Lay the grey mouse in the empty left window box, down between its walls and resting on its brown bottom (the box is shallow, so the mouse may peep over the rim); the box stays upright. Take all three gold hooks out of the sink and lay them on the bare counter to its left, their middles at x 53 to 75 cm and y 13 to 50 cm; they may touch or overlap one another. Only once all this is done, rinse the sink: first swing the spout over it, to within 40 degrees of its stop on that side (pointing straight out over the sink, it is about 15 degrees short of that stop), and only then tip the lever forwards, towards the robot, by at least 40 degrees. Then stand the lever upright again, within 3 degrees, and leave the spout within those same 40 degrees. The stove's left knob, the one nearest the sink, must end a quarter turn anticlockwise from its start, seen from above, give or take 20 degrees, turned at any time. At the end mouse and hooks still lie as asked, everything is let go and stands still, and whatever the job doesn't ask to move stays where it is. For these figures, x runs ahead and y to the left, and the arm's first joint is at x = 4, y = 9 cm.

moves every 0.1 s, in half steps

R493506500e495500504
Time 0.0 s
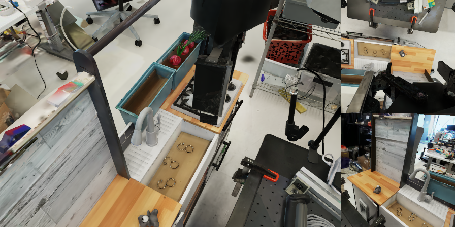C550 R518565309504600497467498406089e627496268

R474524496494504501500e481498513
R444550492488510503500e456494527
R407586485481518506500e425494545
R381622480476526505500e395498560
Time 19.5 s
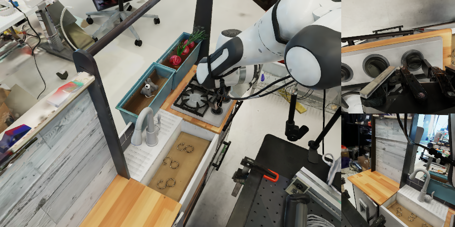C550 R550703428500600499440499420032e576562342

R498498499500498500465
R500500500500500500472
R500500500500500500472
R500500500500500500472
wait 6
R500500500500454500490
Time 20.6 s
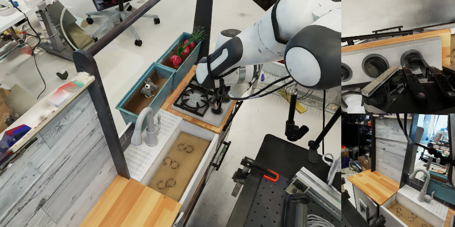C550 R550703428500600499442500419028e576562342

R500500500500410500490
R502500501500374503490
R502500501499360504490
R500502503498354506490
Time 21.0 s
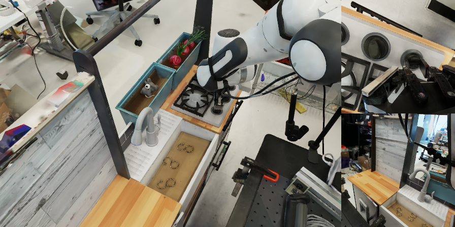C550 R550702428503600499489500401028e578562343

R500502503498350506490
R500502503498348506490
R502502504500348507490
R501502506500394507490
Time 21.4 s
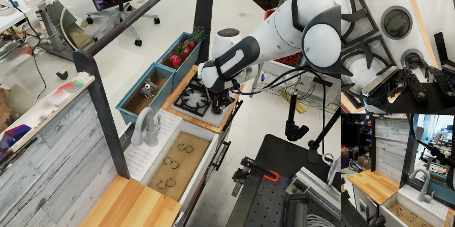C550 R550702428503600499568497427027e585561346

R501502506502438507490
R501500506502472507514
R501498506504486505514
R501496506504492505514
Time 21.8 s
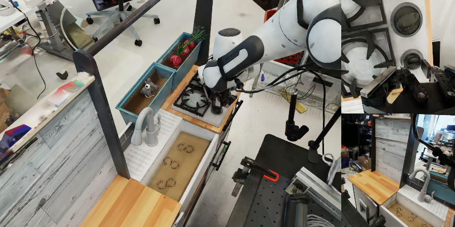C550 R551702428503600499579497439037e587561347

R499494504504494505507
R490466497504494505500
R484438491502496507500
R467436464502512504518
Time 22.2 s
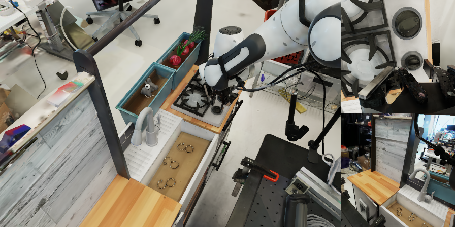C550 R551700429503600500580498439042e587559347

R453442436502528501518
R441462410501540498516
R438480398501546496506
R452490413502538497500
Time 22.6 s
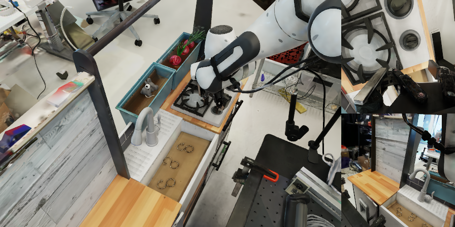C550 R542696419505600499568496426059e582553342

R459502421504540495500
R464510424505544496500
R474508441504538498500
R471522442504540498500
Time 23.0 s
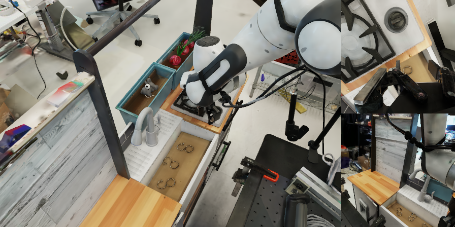C550 R536698409509600498552494415059e574552337

R468534442504544498500
R476530455504536501500
R473548458506536499500
R473564458506540499500
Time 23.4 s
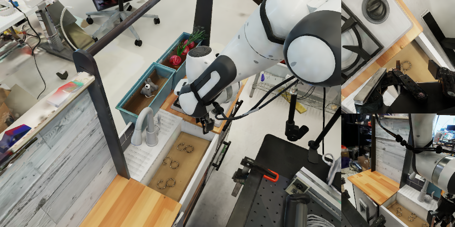C550 R533703402511599497535493406059e569554334

R476560468506536499500
R472570470506538499500
R467578474507540498500
R469570482506536499500
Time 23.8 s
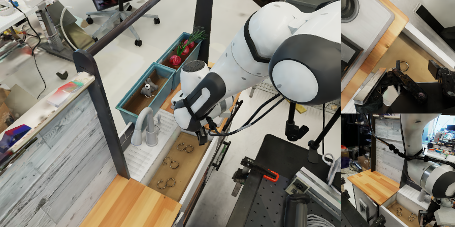C550 R531712395514599495516493402059e564560332

R466570493506528499500
R464566501504520501500
R467560508503516502500
R470552508503514502500
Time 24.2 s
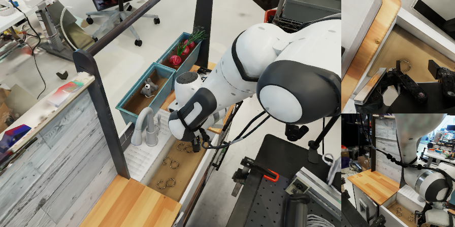C550 R527721394514599496507495400059e561568331

R475540507502510501500
R478532506502508501500
R478526506
R481524506
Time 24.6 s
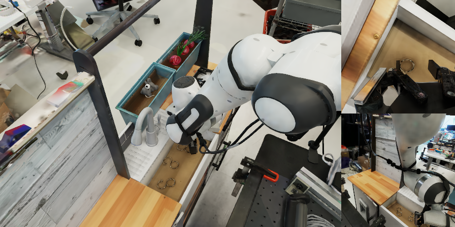C550 R525725395514599496504496400059e560574331

R481524506
R481526506
R482526504
R485522504
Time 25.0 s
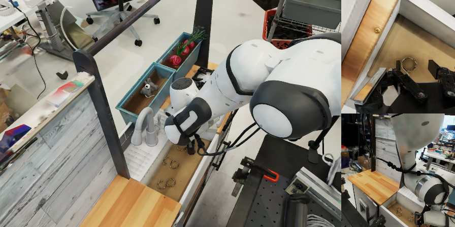C550 R524727396514599496504496400059e560577331

R488518503
R490512500
R490508500
R491506499
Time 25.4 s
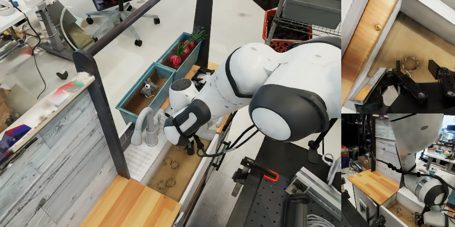C550 R523728396514599497504496400059e560579331

R493506500
R494506498
R497506498
R498504499
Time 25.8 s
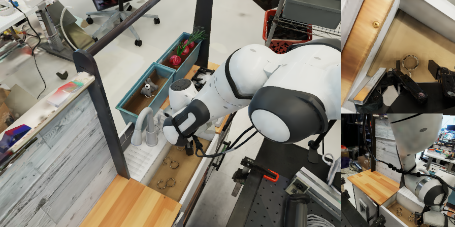C550 R522729396514599496503496400059e560580331

hold
hold
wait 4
R499508502
R499518504
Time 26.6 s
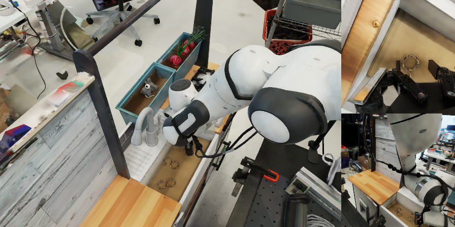C550 R522729396514599496502496400059e560580331

R499522504
R499526504
R499524504
R499520504
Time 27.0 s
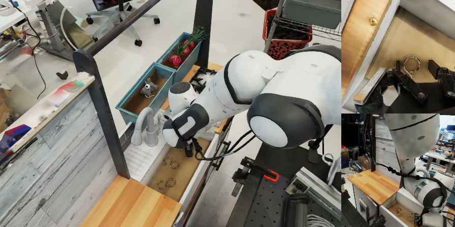C550 R522732396514599496503496400059e560583331

R499518504
R499518504
R500516503
R502516501
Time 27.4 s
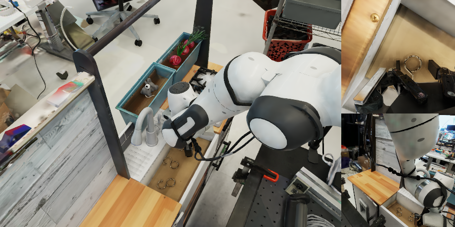C550 R522732396514599496503496400059e560584331

R502514501499500502490
R502510501499500502490
R503510500499500502460
R506512499499500502460
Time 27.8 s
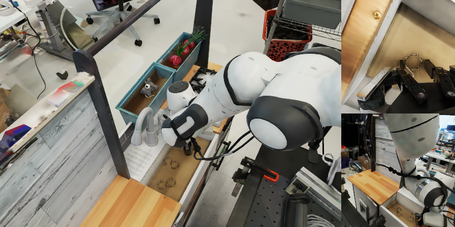C550 R521732397514599496503495400041e560584331

R507514498499500502460
R510516497499500502465
R514488495499500502467
R515460493499500502467
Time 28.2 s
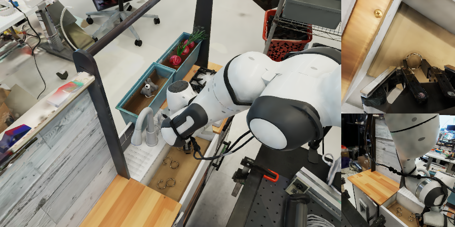C550 R521732397514599496503495400034e560583331

R510420480499500502467
R501382464
R484354437501500506490
R471342410501498508490
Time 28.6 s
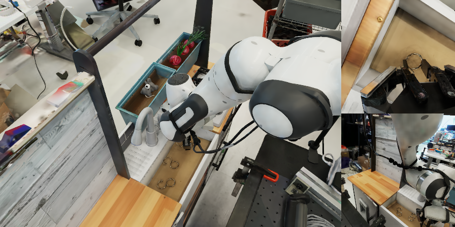C550 R519721395513599496502496400034e559573329

R482378415
R481390397
R478398385501500506490
R473416381501500508490
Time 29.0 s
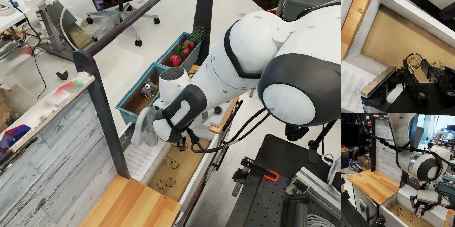C550 R513707384511599497503496400034e556557323

R470428382501500508490
R470438384501500508490
R474454407501498506490
R474464410502498507490
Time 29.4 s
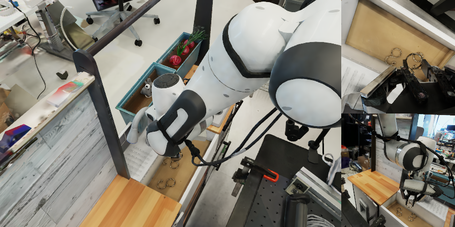C550 R507701370509600497503497400034e554549316

R475470412502500507490
R471474407501500508490
R478474425501500508490
R475472422501500508490
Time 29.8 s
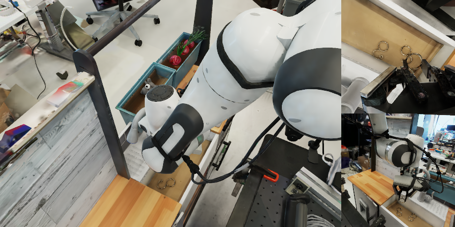C550 R502701359507600498503498400033e552546311

R473472418502500507490
R468472408501500508490
R475472422502500507490
R474472420502498507490
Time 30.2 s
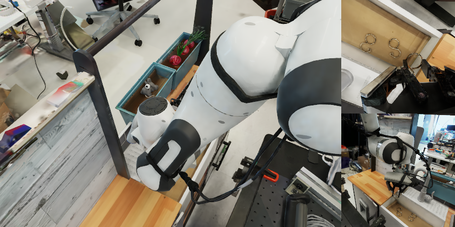C550 R496701348505600498503498400033e550545305

R473472418502500507490
R469472410501500508490
R475472425500500507490
R476484424500498507490
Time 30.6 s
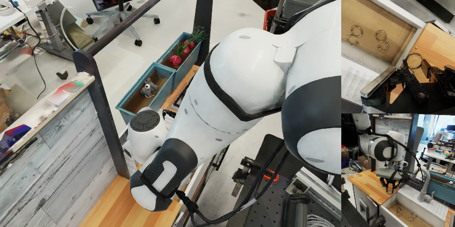C550 R491700338504600499503499400033e548544300

R474494424501500508490
R478500432502500507490
R482518440
R485538449
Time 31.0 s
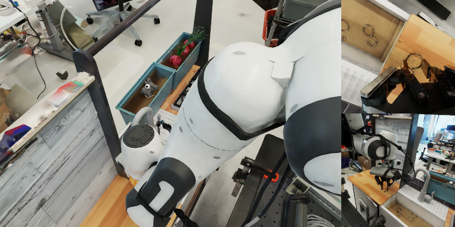C550 R487702329503600499503499400033e546545296

R491538469
R492534484
R489520495
R487508498
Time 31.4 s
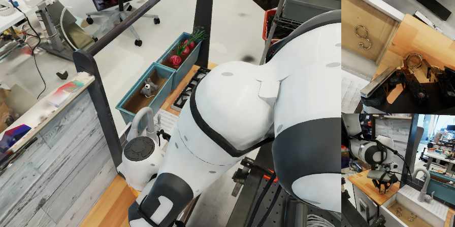C550 R488707326503600500503500400033e544549295

R485500497501500506515
R486496495500500507515
R488496496501500506515
R489496495499498504509
